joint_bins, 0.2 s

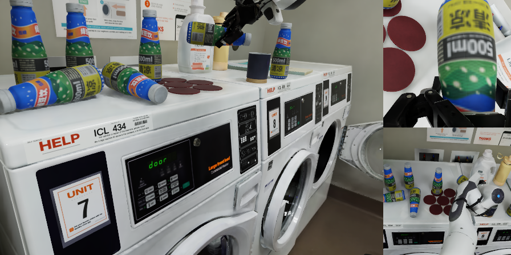R joints -16 16 -14 -86 44 140 77, 740 -321 143, 77 4 -64, 49 -67 56, 62. Camera 202 432 145, 61 -72 -33, -75 -66 5

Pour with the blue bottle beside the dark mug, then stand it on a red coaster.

119 124 131 125 143 124 86 67
